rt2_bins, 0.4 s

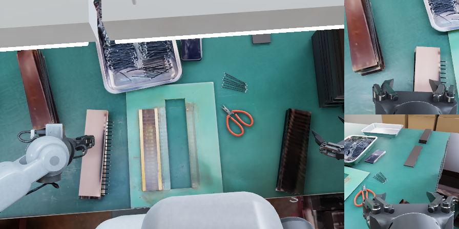R 293 -448 200, 75 31 -59, 37 -93 -1, 89. L 322 275 114, 34 -2 -94, -6 -100 0, 79. Camera 115 3 1313, 21 -2 -98, -7 -100 0

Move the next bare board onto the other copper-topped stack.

0 128 128 128 128 128 128 0 101 108 123 128 128 119 28
